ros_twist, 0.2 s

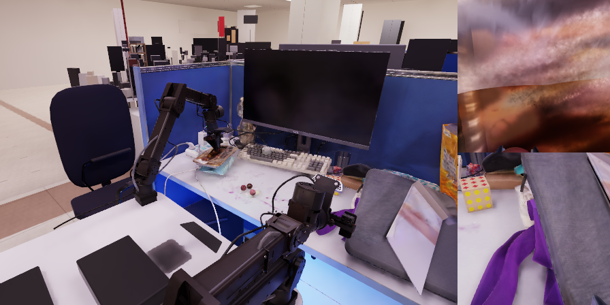R 244 -293 138, 96 3 -27, 3 -100 0, 88. L 428 373 66, 6 -27 -96, -95 -30 2, 17. Camera -362 -522 554, 64 66 -39, 72 -70 0

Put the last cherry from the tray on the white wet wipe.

right_twist: {linear: {x: 0.000, y: 0.000, z: 0.000}, angular: {x: 0.00, y: 0.00, z: 0.00}}
right_gripper: {position: 0.088}
left_twist: {linear: {x: 0.000, y: 0.000, z: 0.000}, angular: {x: 0.00, y: 0.00, z: 0.00}}
left_gripper: {position: 0.015}
